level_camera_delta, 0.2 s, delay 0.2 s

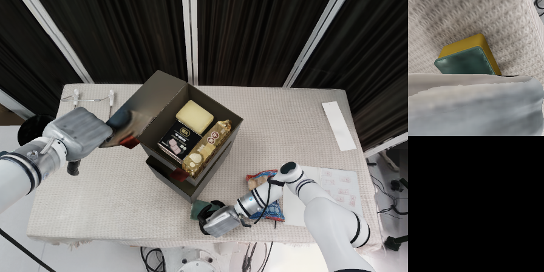R 30 839 67, -28 89 35, -57 15 -81, 60, tips -21 90 122, -33 139 138, -31 81 79, -47 80 71, -69 77 75. L -232 507 158, -12 97 -22, 47 25 85, 86, tips 11 77 134, 24 149 145, 27 77 83, 41 81 70, 58 76 64. Camera 861, 2 93 37, 100 -2 0

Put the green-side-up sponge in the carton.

R500500501500500500468t500500500 L500500500500500500497t500500500i500501500
